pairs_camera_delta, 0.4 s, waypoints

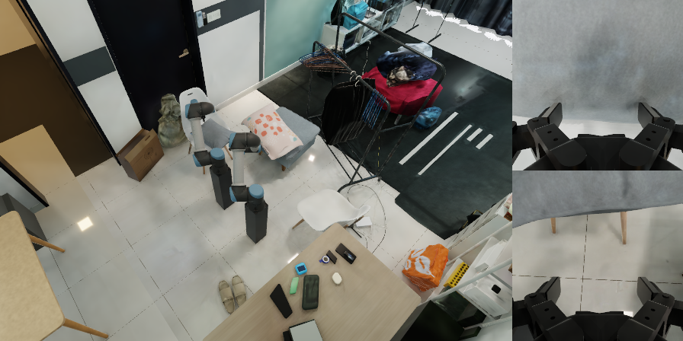R -223 -229 2932, -32 26 91, 72 -56 41, 85. L -585 -495 3129, 10 64 76, -61 65 -46, 85. Camera 2728, 0 -60 -80

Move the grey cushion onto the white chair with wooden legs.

R: position x=-11 y=-3 z=+16 rotation rx=-0.9 ry=-0.1 rz=-1.0 | L: position x=-15 y=-7 z=+9 rotation rx=+0.4 ry=+3.9 rz=-2.1 grip=-1
